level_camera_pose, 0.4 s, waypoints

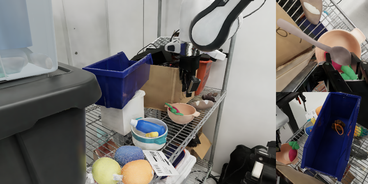R 197 245 630, 8 97 21, 15 20 -97, 39. Camera 380, 0 36 93, 100 1 0
R549561407508597521515520403039

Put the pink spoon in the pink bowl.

R549575408508598521515519403026
